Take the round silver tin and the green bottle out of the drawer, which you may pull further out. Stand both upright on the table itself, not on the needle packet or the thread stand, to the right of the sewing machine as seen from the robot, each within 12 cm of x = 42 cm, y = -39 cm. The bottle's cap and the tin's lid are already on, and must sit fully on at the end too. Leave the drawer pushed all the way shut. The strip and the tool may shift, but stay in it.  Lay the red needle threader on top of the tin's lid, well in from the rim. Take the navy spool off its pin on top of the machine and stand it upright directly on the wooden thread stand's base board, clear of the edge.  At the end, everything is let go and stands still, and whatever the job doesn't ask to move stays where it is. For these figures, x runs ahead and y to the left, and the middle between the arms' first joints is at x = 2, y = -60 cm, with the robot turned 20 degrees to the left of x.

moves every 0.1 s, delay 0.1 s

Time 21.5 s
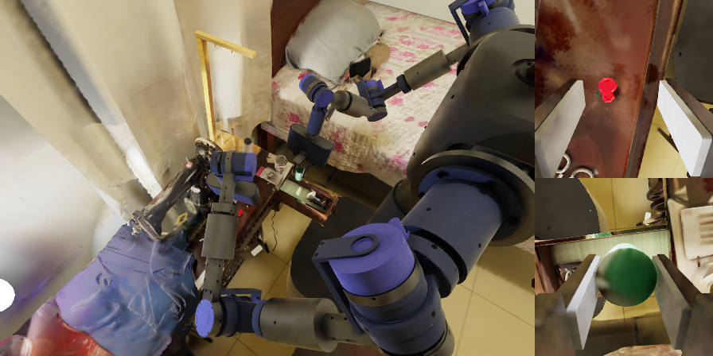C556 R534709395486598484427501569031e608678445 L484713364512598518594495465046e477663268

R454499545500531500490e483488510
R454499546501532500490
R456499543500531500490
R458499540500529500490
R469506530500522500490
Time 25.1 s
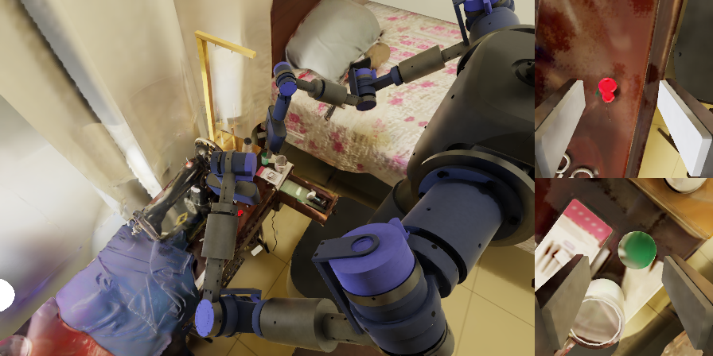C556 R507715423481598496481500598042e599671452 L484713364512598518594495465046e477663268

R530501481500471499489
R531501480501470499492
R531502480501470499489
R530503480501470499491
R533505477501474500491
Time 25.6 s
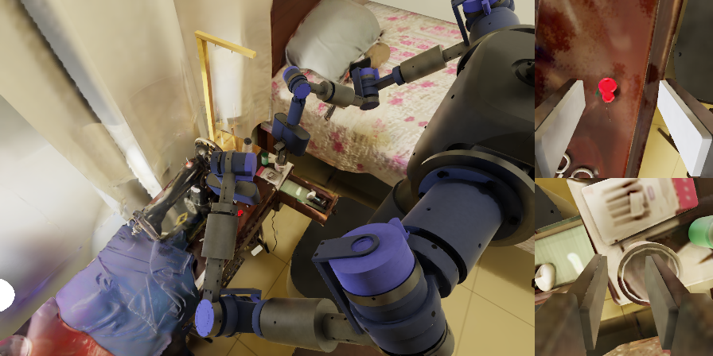C556 R523715412487598488432500573022e605675456 L484713364512598518594495465046e477663268

R537507474501478500493
R545513467501488501493
R550517461502498503495
R553520458502500503500
R552521458502499503500
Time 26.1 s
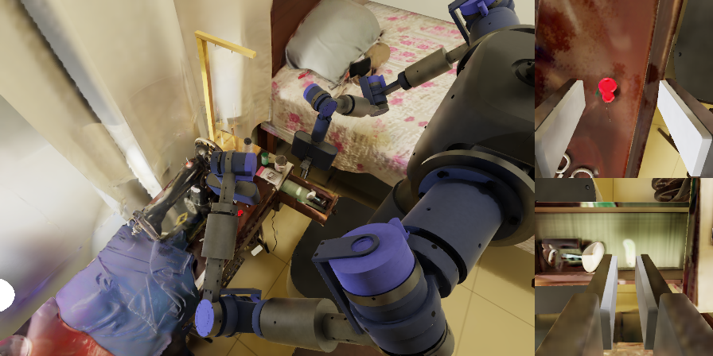C556 R545721396487598488416496554011e616682453 L484713364512598518594495465046e477663268

R552521459502499503495
R553521458502499503495
R546525464502499502494
R538530470502499502500
R525535481e529507493
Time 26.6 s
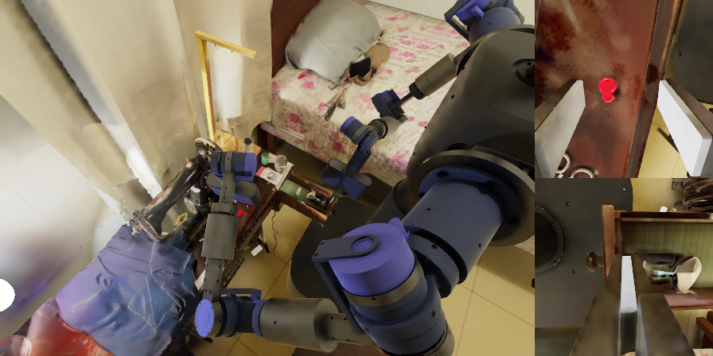C556 R569733375481598492416489553000e634689444 L484713364512598518594495465046e477663268

R515539489e525506497
R507530496
R504520499
R502510500
R501503500
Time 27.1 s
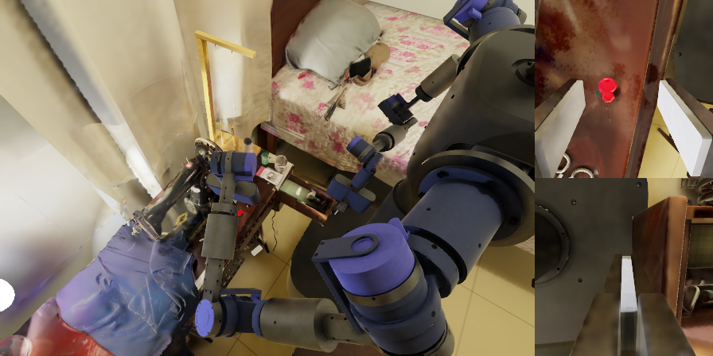C556 R575747371481598492417488554000e643691443 L484713364512598518594495465046e477663268

hold
hold
R496500504
R490500507
R484500510500500501500
R481500512501500502500
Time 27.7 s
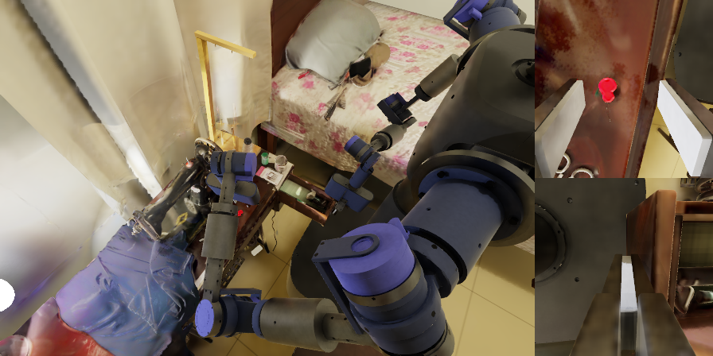C556 R572747373481598492416488553000e641691445 L484713364512598518594495465046e477663268

R472500518503501505500
R464500523505500508500
R459500526506500509500
R460500526506500509500e491498508
R459500527506500510500e492498508
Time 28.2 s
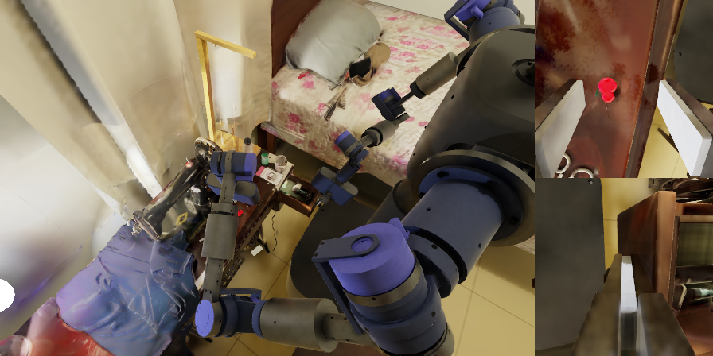C556 R554748385468595500419473552000e635690449 L484713364512598518594495465046e477663268

R459500527506500510500
R459499526506500509500 L497508501500499499494
R461499525506500509500 L495515503501498499494
R470499519504500506500 L493525504501498500485
R480500513502500504500 L493533504500499500487
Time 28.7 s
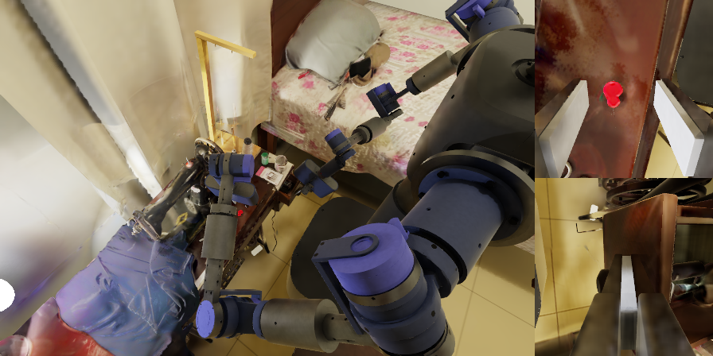C556 R535748396454589508425456549000e630688453 L482717365512597519594495467037e477664267

R486500509e499500499 L497528501499499500495e511510499
R489500508e499500498 L500521499e510509498
R495500504 L501511499
L500504499
hold
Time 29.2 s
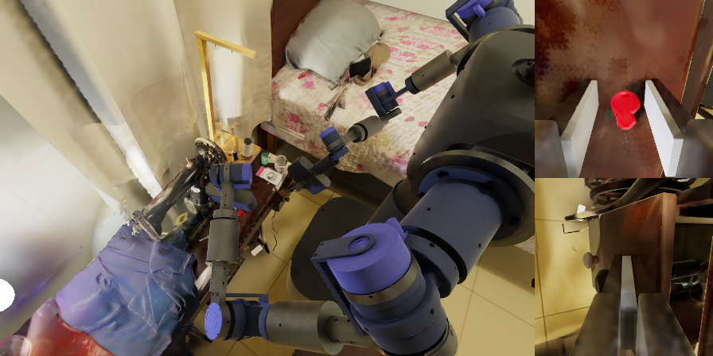C556 R529748400452587510426454549000e629688454 L481727365512598518595494468029e481667266

hold
R499500500
R498500501
R498500502
R498500501
R497500501
R498500501
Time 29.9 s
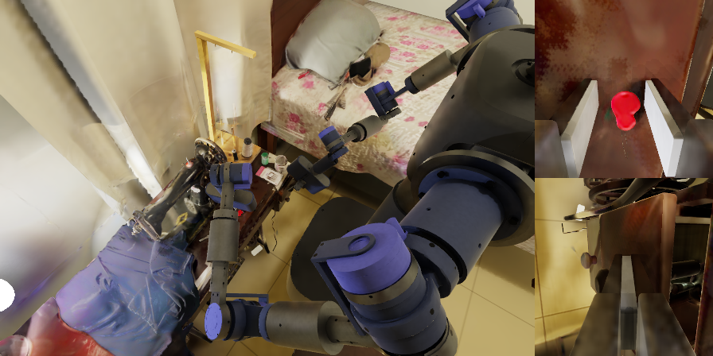C556 R529748401452587510426454548000e628687454 L481727365512598518595494468029e481667266

R498500501
R498500501
R498500502
R497500502
R497500501
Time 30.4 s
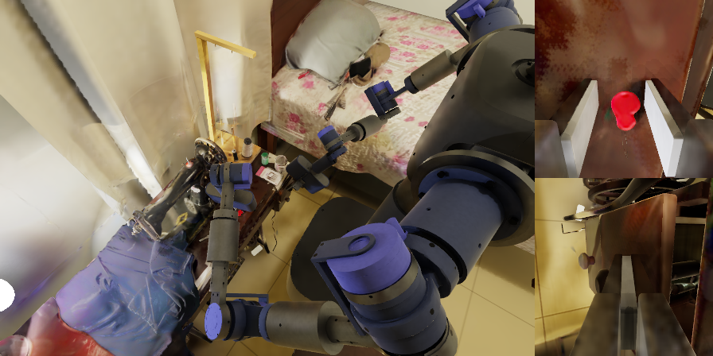C556 R528748401452587509426454549000e628687454 L481727365512598518595494468029e481667266

R500500500
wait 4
L501500500
L501501499
L501502499
L502502499
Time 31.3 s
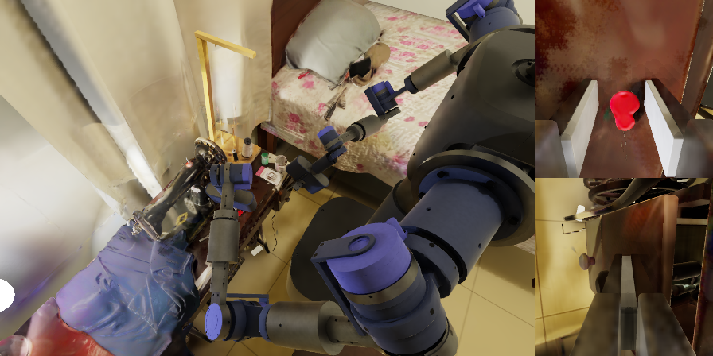C556 R528748401452587509426454549000e628687454 L481728365512598518595494468029e481667266

L502502499
L501502499
L500502500
L500502500
L500502500
L500500500
L500500500
L500500500
L500499499
L500498499
hold
L500500500
L501501499
L501501499500500500495
L500501500500500500495
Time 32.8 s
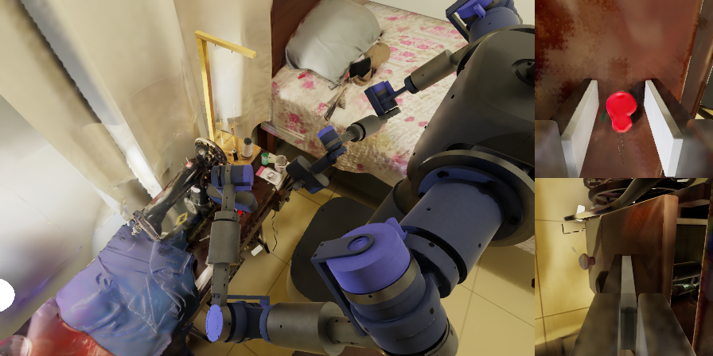C556 R528748401452587509426454549000e628687454 L482728365512598519594495468026e481668265

L500501500500500500495
L500500500500500500495
L500500500500500500495
L500500500500500500495
L500500500500500500495
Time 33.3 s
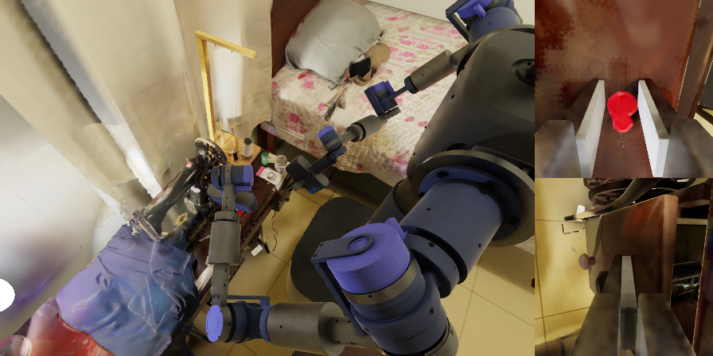C556 R528748401452587509426454549000e628687454 L482728365512598519594495468020e482668265

L500500500500500500495
L500500500500500500495
R504498497 L500494501500500500507
R509496494 L500488501
R521490493499501499500 L507480506
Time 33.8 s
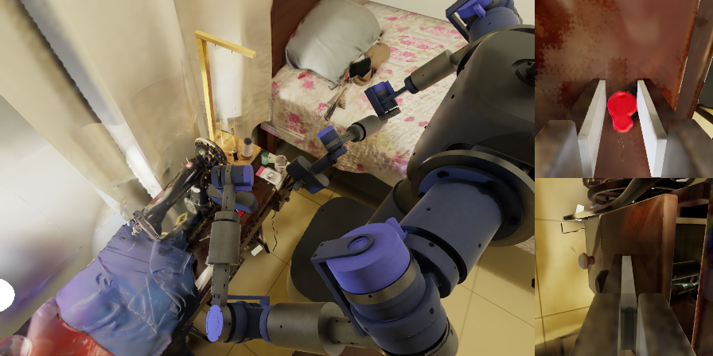C556 R529747401452587510426453548000e629688455 L482727364512598518594494467019e482668268

R531484492498501497500 L515474512
R536476506496504493500 L526475529
R537469522494508489500 L534478542502500501500
R538464533493509487500 L540485553503500501500
R540462535492509487500 L542492559503500501500
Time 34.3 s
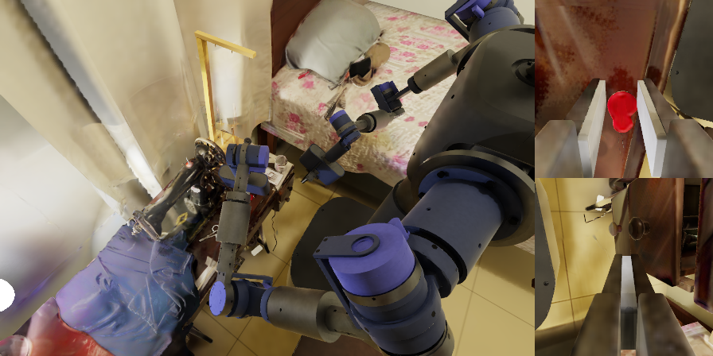C556 R547733406466594506425469559000e634689457 L496716381511597520595496468019e485667283

R537464542492512488514 L543494561504500501500e528503555
R535466546492514488513 L543494561504500502500e531500554
R531469551493517489535 L539495554503500501500
R527472553494519491529 L534495547503500501500
R522478547495517493533 L522499531
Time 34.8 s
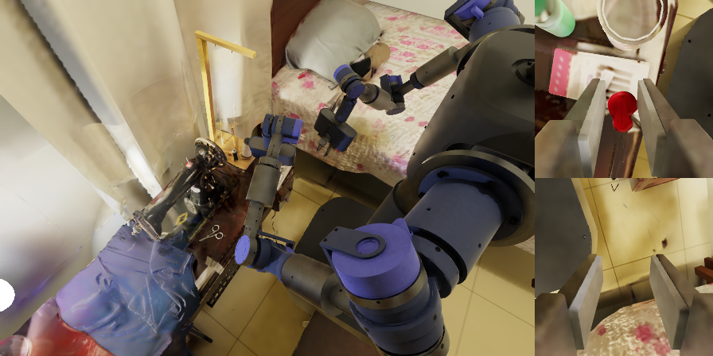C556 R563716428485599500438491578036e636688464 L515714407509596525595499469019e495667305

R518482541495515494520 L514502518
R512488527497510496513 L505503507
R507493516498506498507 L502500502
R504497506
R501499502
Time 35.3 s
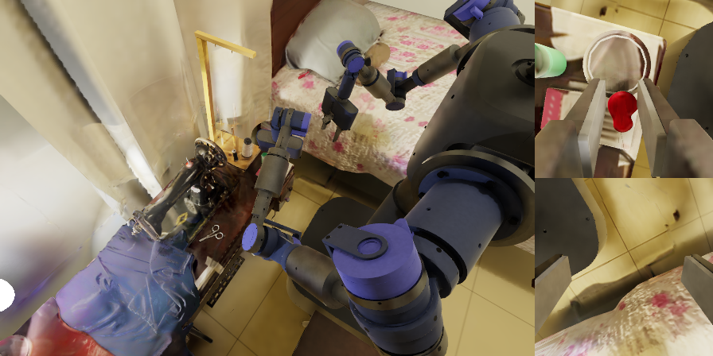C556 R570709444492600496454500589070e638687470 L520714414509596526595500469019e499665312

hold
hold
L500501505
L502501509
L504502516
L504503521
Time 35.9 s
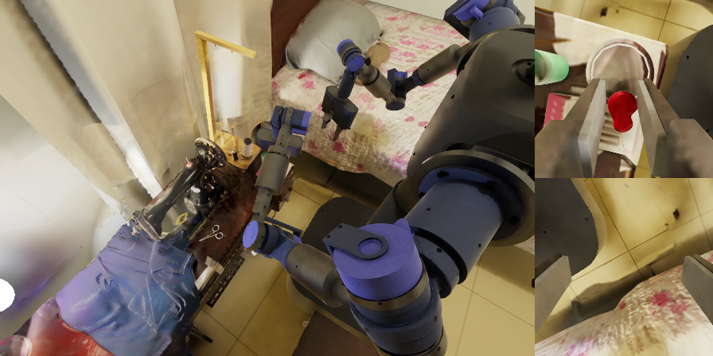C556 R570709444492600495454500589070e638687470 L520715417508596526595500470019e500664314

L504505516
L502507508
L501508503
L501508501e495497499
L501505501e493496499
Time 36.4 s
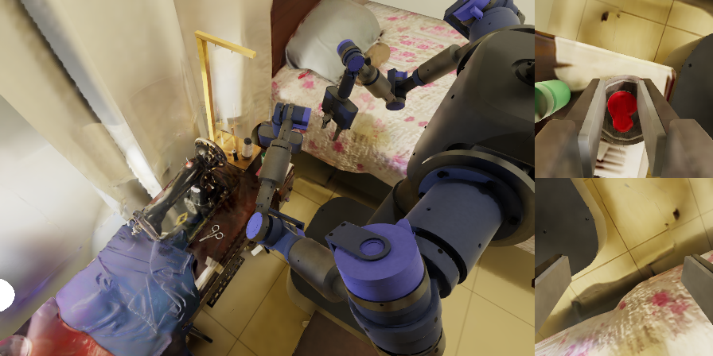C556 R570709444492600495454500589070e638687470 L522719422509596526595500469019e502662318

L499502500
L499499500500500500514
L500500500500500500511
L500500500
hold
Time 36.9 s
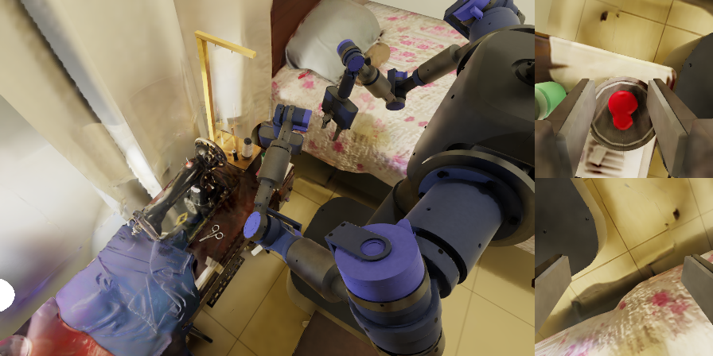C556 R570709444492600495454500589070e638687470 L521719423508596526595500469031e500662318

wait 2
L500495500
L500490500
L499480495500500500505
L499472491500500500505
L497466480500500500519
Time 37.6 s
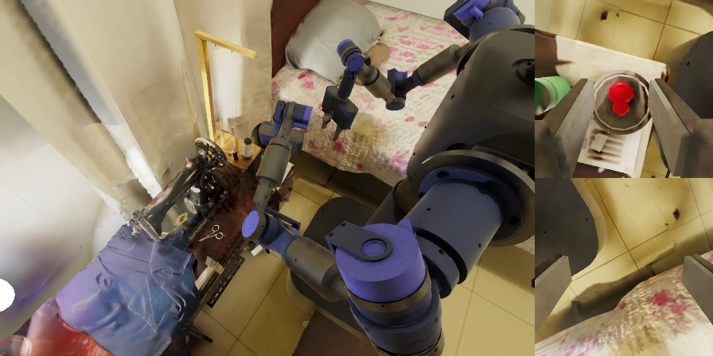C556 R570709444492600495454500589070e638687470 L521713421508596526595500469034e499661318

L497463470500501500518
L496467470500500500518
L497471474500500500513
L498480483500500500508
L498488490
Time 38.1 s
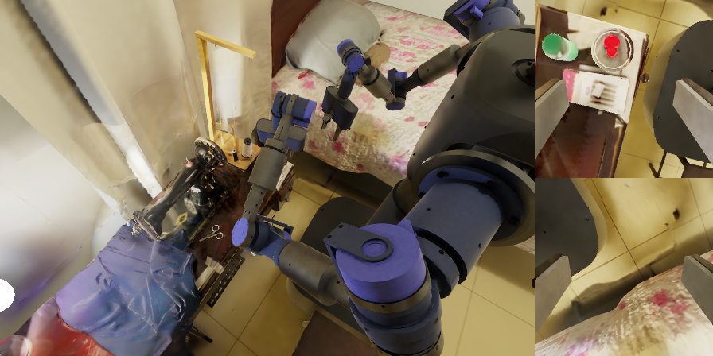C556 R570709444492600495454500589070e638687470 L520696408508596526595500469067e493660313

L499495495
L500498499
hold
hold
hold
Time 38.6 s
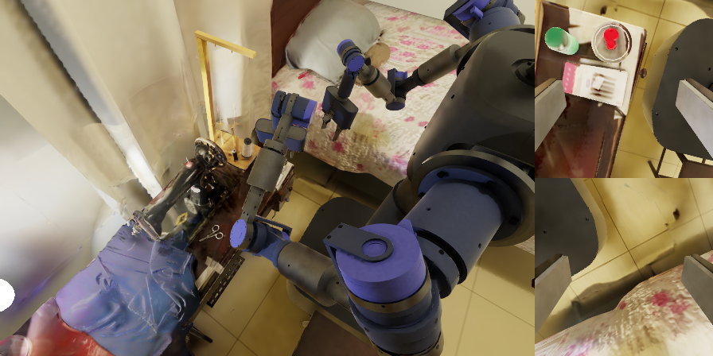C556 R570709444492600495454500589070e638687470 L519694406508596526595500469070e492660312

hold
hold
hold
hold
hold
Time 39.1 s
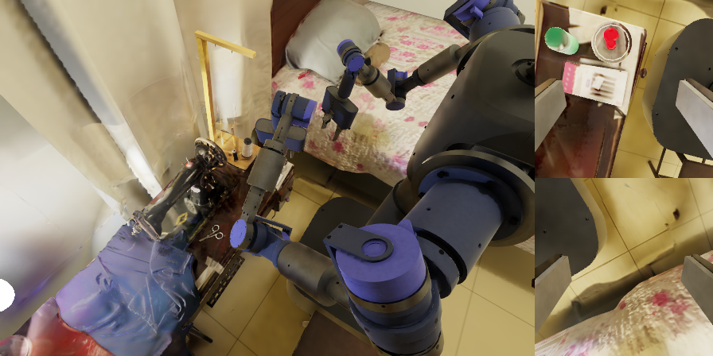C556 R570709444492600495454500589070e638687470 L519694406508596526595500469070e492660312

hold
hold
hold
hold
hold
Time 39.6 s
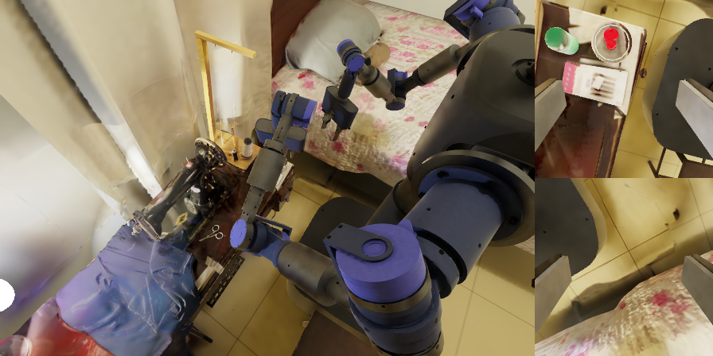C556 R570709444492600495454500589070e638687470 L519694406508596526595500469070e492660312

done
